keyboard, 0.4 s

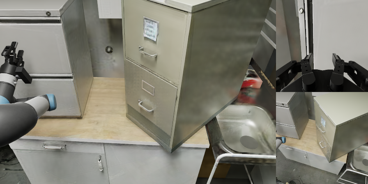R -538 442 892, -1 -39 92, 0 92 39, 50. Camera 976, 0 61 79, 100 0 0

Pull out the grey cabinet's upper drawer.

> a1 r71 w31
